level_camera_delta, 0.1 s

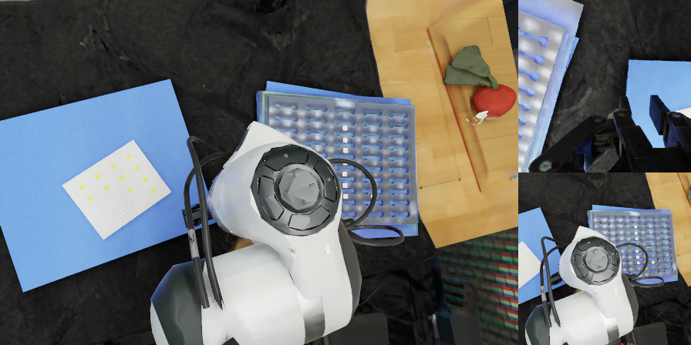R 101 613 1, -1 100 0, -92 -1 -39, 21. Camera 720, 26 96 8, 97 -26 0

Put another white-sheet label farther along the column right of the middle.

R416516511500485499501
